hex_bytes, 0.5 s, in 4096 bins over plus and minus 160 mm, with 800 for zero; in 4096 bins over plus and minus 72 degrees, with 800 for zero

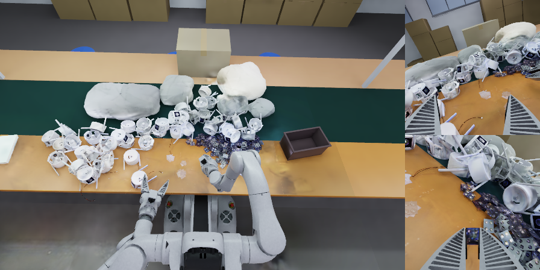R 36 1318 691, -21 61 76, 77 -37 52, 21. L -230 1146 465, 3 35 94, 95 28 -14, 118. Camera 1373, 2 83 55, 100 -2 0

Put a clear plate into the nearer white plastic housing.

7EB8028038067EE1C0D8580080080080080080003B
